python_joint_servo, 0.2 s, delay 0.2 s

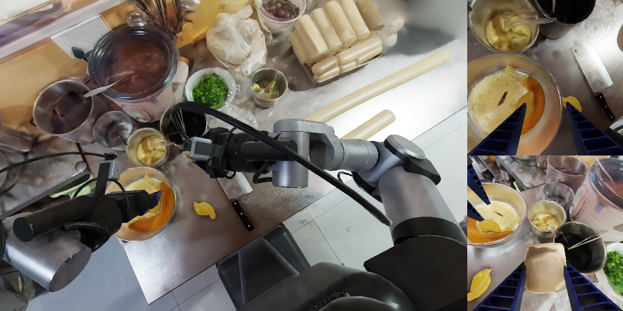R joints -35 -45 29 -131 -44 68 -84, 412 -29 196, 53 59 -61, 81 -57 15, 49. L joints -60 75 -52 -117 85 62 58, 382 134 168, 24 -40 -89, -46 -85 26, 58. Camera 230 -40 772, 20 -12 -97, -51 -86 0
right.servo_j([-0.615, -0.779, 0.503, -2.281, -0.767, 1.189, -1.471])
right.gripper.move(0.049)
left.servo_j([-1.052, 1.302, -0.905, -2.045, 1.482, 1.078, 1.006])
left.gripper.move(0.058)

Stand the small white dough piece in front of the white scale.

right.servo_j([-0.615, -0.777, 0.503, -2.281, -0.765, 1.190, -1.471])
right.gripper.move(0.048)
left.servo_j([-0.758, 1.291, -0.790, -2.117, 1.536, 0.550, 0.985])
